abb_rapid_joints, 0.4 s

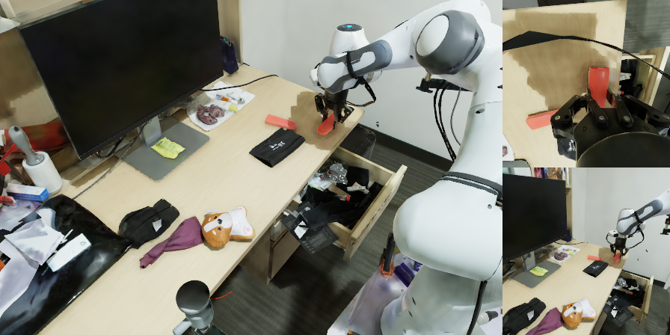R joints -65 53 30 -88 -32 134 -115, 535 -457 25, 1 -1 -100, -100 -5 -1, 39. Camera 44 445 830, 48 -50 -72, -72 -69 0
MoveAbsJ [-64.8,53.5,29.7,-87.8,-32.4,133.6,-114.7], vmax, fine, tool0;
g_MoveTo 38.8;

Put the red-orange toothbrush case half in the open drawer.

MoveAbsJ [-67.1,48.3,32.4,-90.5,-30.2,130.0,-115.7], vmax, fine, tool0;
g_MoveTo 0.0;
